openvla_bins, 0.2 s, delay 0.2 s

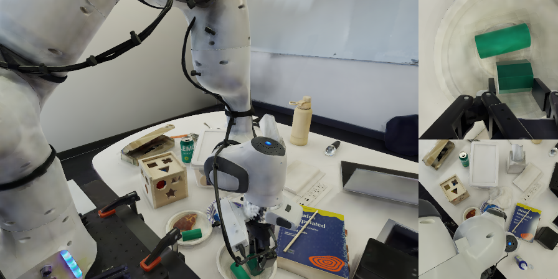R 126 317 652, 1 89 45, -24 -43 87, 47. Camera 622, -2 -90 -44

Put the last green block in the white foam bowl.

124 105 120 123 129 126 136
